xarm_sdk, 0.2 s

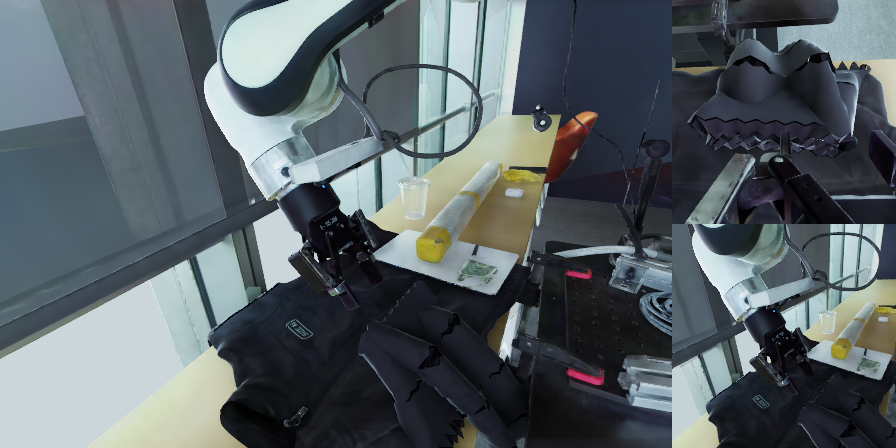R 537 265 176, -58 0 -82, 0 100 -1, 61. Camera 341 578 444, 54 -73 -41, -82 -56 -9
arm.set_servo_cartesian([536.5, 264.9, 175.7, -179.6, -35.2, 179.5])
arm.set_gripper_position(583)

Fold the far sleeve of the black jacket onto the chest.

arm.set_servo_cartesian([567.9, 245.0, 174.1, -180.1, -29.1, 180.2])
arm.set_gripper_position(582)
